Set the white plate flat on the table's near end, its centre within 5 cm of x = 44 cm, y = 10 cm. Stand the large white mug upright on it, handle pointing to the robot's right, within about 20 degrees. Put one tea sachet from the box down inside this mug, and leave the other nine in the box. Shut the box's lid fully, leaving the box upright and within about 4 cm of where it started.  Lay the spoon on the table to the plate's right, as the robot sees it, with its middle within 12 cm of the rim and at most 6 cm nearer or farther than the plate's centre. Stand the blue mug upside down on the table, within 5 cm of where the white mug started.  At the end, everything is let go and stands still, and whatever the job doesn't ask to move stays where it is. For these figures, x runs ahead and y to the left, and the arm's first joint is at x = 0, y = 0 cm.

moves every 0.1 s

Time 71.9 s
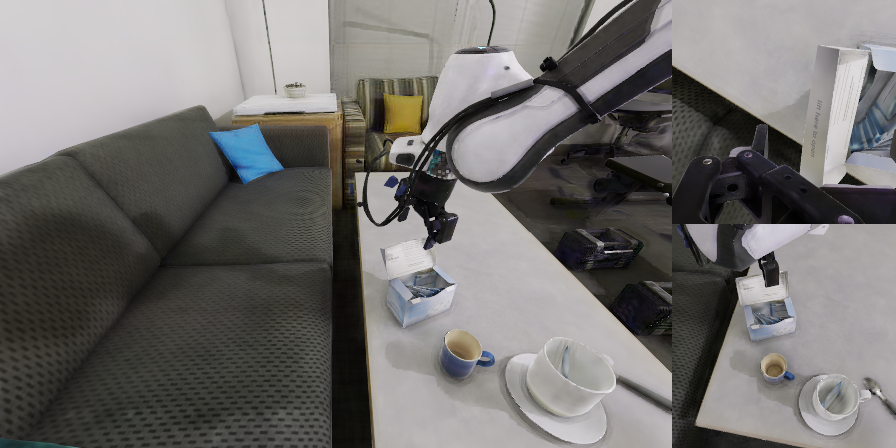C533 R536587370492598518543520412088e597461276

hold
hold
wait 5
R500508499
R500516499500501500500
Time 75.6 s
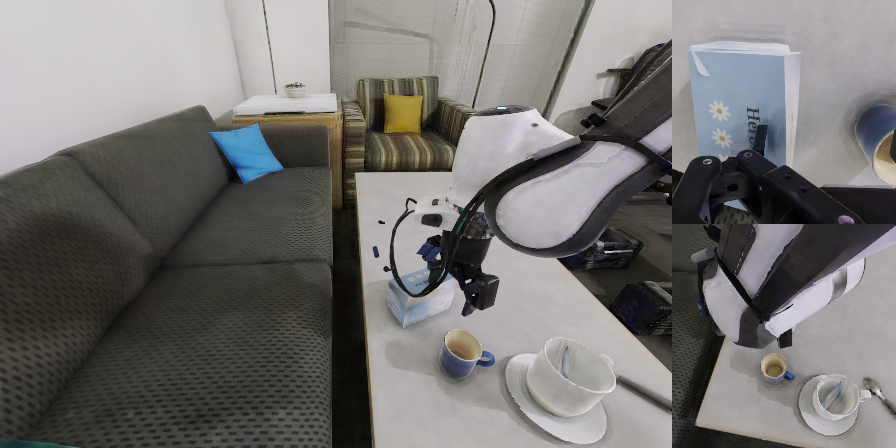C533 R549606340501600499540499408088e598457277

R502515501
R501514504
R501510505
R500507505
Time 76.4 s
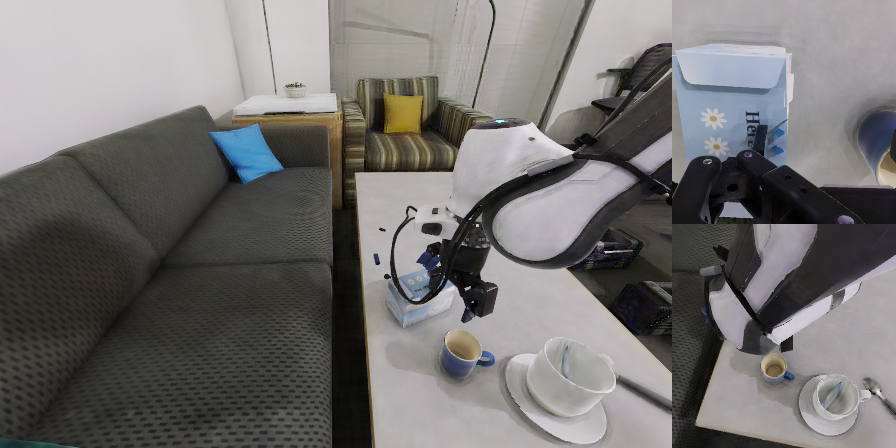C533 R550609340500600499540499408088e599460277

R500502503
R500502502
R500502502
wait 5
R502491497
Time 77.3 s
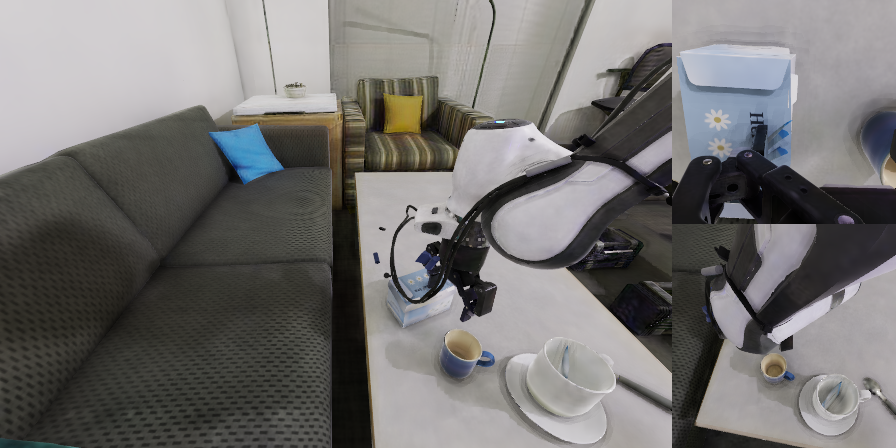C533 R550610341500600499540500408088e599460277

R503481495
R505461490
R508441484
R512439478497509503460
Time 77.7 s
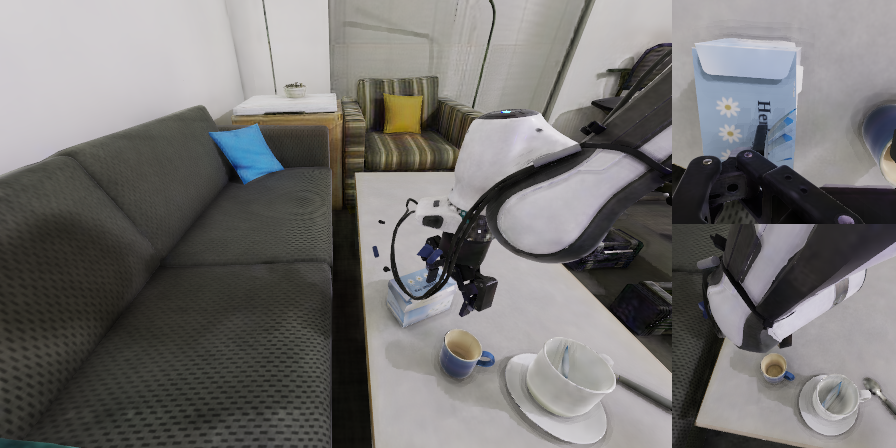C533 R548606341498600501540502408088e599458277

R515444472495518508460
R517458466493527515460
R518470462492531519460
R516478460494534522466
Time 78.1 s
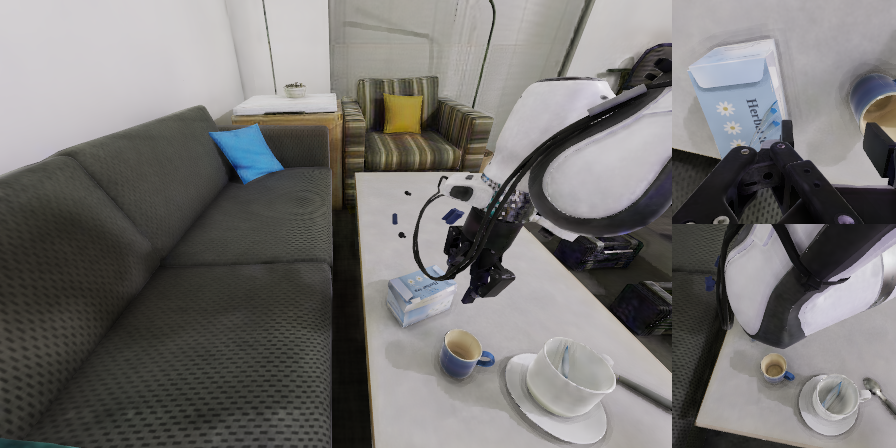C533 R552596337483598501516503401051e609446279

R513482460495534523476
R509483461498535523486
R504484464499534524500
R501491466500529520500
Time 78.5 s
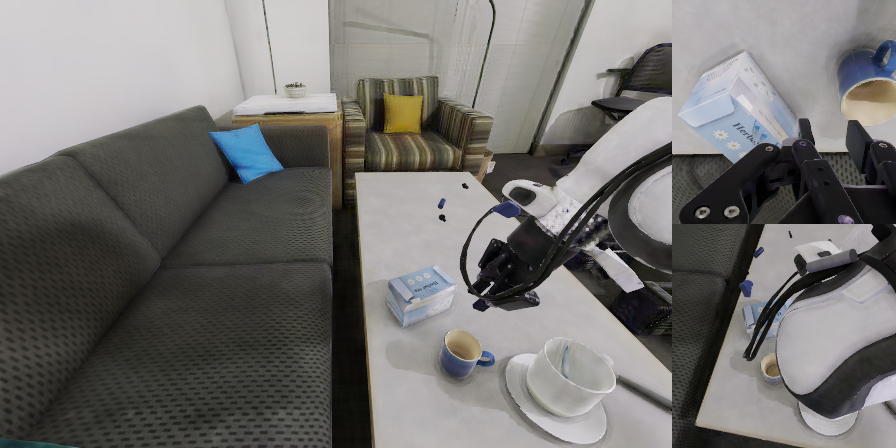C533 R557595330462592511481504402032e623447281

R499499467500524517500
R496505475499515512500
R492508483498509508500
R490501491498504505500
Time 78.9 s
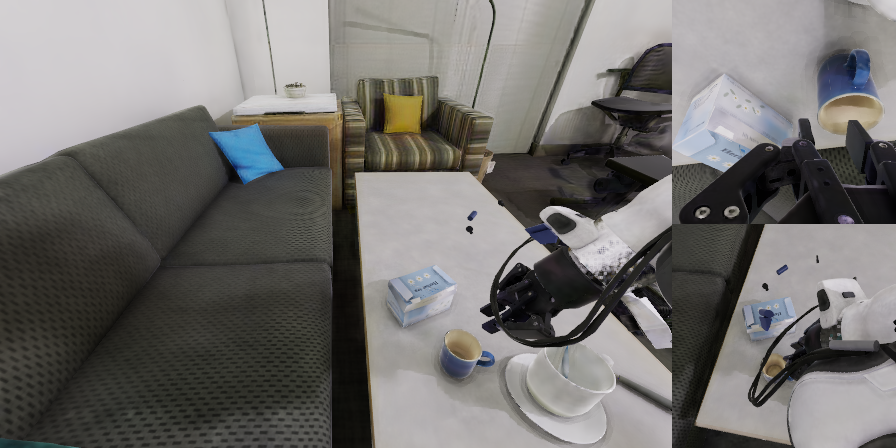C533 R559600324456588518466502406032e630454281

R489494497498502503500
R489489500499501503500
R490487500
R491488499
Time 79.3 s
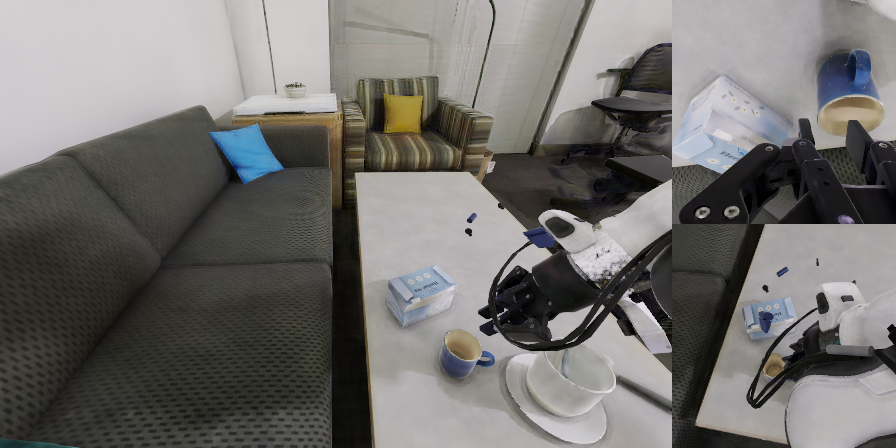C533 R558601324455587519464502407032e630456280

R492489498
R494490497
R497492496
R499494495
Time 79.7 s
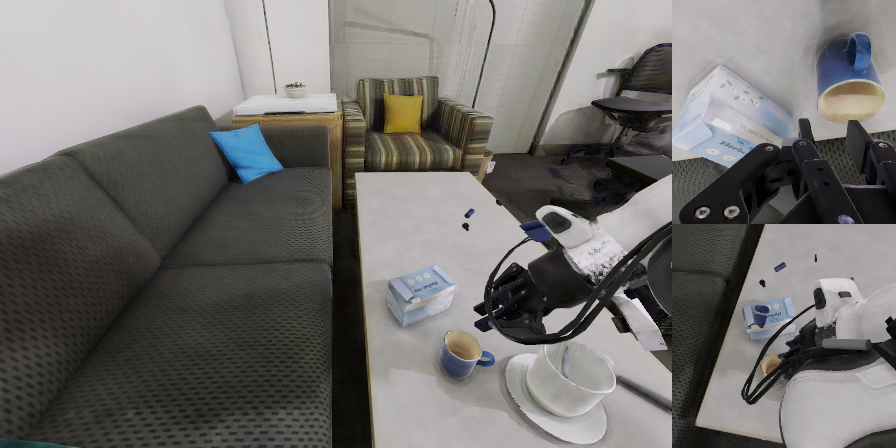C533 R556599324453586519463501407032e630455280

R501496495
R502497496
R502497498
R502498499
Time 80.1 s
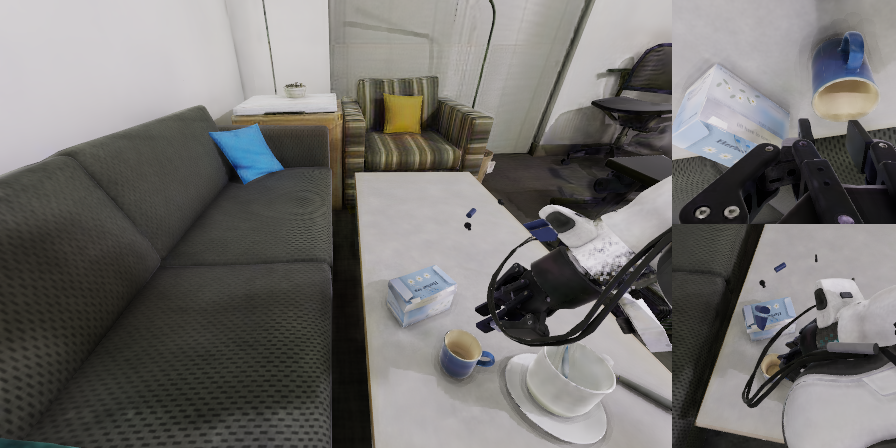C533 R556598323453586519463500407032e631455280

hold
hold
hold
hold
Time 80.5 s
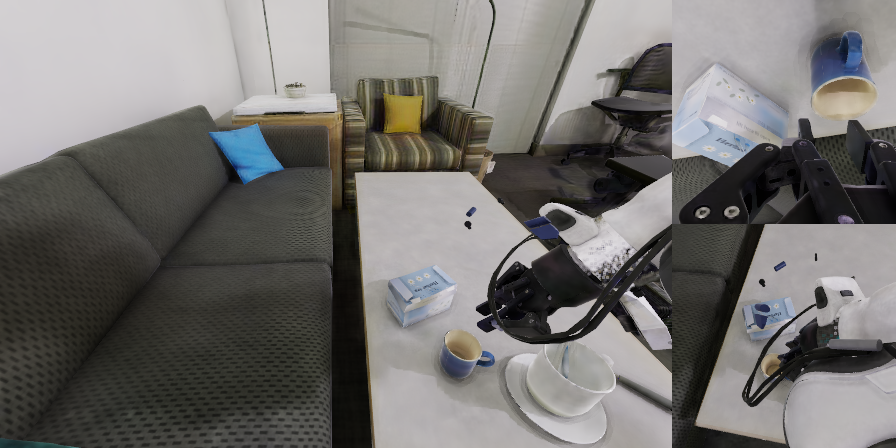C533 R556598323453586518464500407032e631454280

hold
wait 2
R499510501
R497518502
R494526504
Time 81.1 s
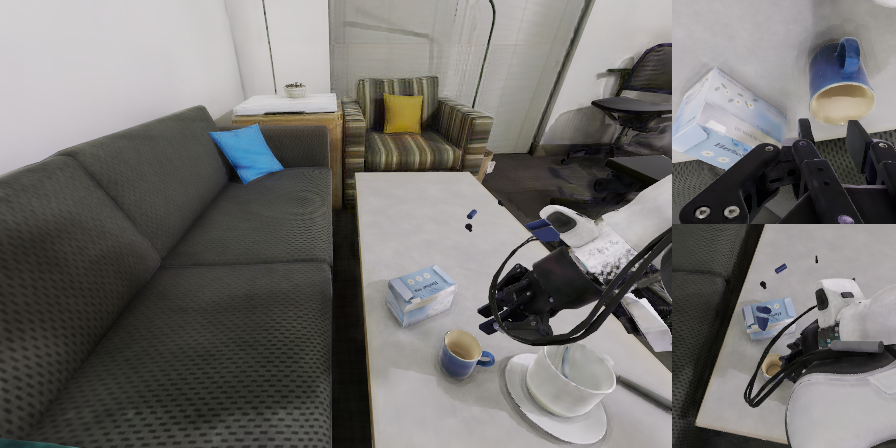C533 R557599322453587517464499407032e631455280

R491533506
R489534508
R487534509
R486531510
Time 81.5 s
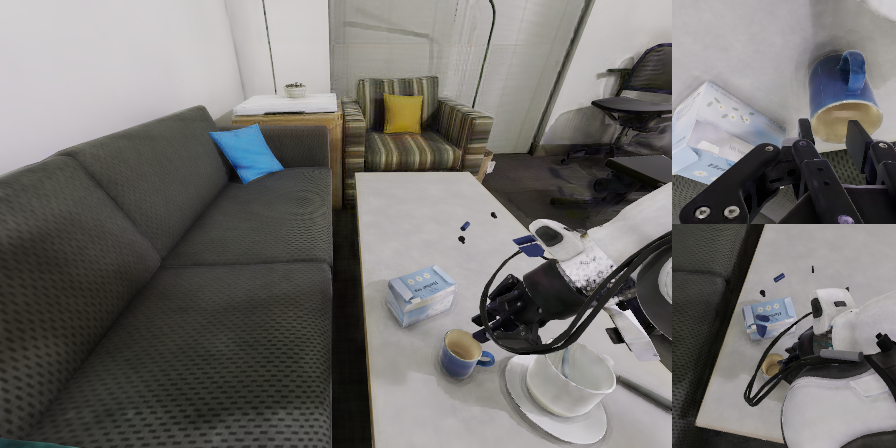C533 R556606323453587517464498407032e630461280

R485530510
R486527510
R486525509
R489520508
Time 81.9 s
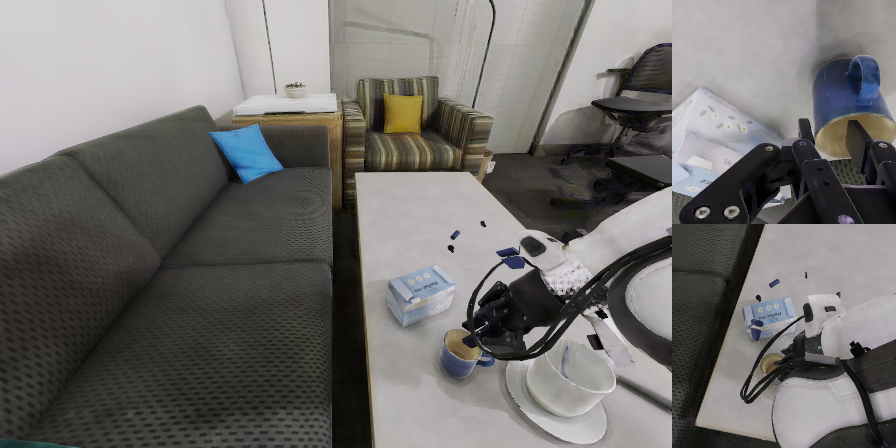C533 R553610324454587517464499407032e628465280

R492516507
R494512506
R495510505
R495509504
